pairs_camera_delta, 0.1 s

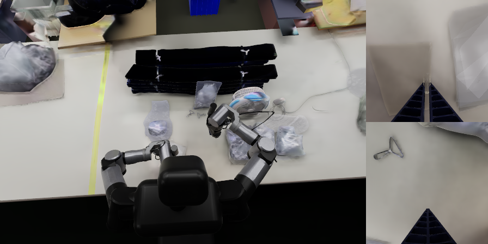R 181 78 1235, 1 37 93, 40 85 -35, 0. L -80 266 1270, 2 36 93, 49 -82 31, 9. Camera 1292, -1 -37 -93

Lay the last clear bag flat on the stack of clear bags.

R: position x=+0 y=+0 z=+0 | L: position x=+0 y=-7 z=-16 grip=-9
